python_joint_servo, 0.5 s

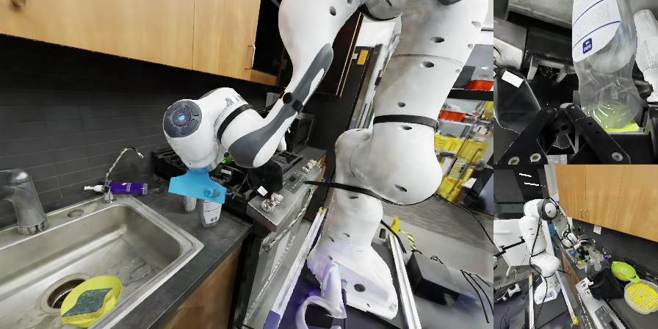R joints 28 -5 -2 -151 -61 122 141, 413 24 312, 28 -69 -67, 94 35 3, 57. Camera 64 504 607, 41 -83 -37, -86 -49 14
arm.servo_j([0.484, -0.091, -0.030, -2.641, -1.070, 2.127, 2.469])
arm.gripper.move(0.057)

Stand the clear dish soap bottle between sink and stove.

arm.servo_j([0.476, -0.091, -0.039, -2.669, -1.084, 2.140, 2.475])
arm.gripper.move(0.017)
